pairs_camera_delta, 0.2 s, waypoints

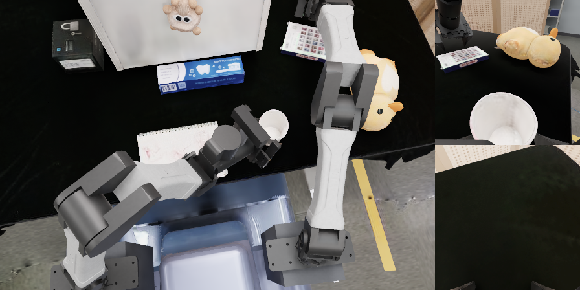R 286 -372 973, 21 -44 87, 96 24 -11, 74. L 125 -26 840, 78 -45 43, 59 76 -28, 74. Camera 830, -2 -32 -95

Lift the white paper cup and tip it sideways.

R: position x=+0 y=-1 z=-2 rotation rx=+0.0 ry=-0.2 rz=-0.3 | L: position x=+11 y=-6 z=+11 rotation rx=-0.2 ry=-0.8 rz=-1.2 grip=-1
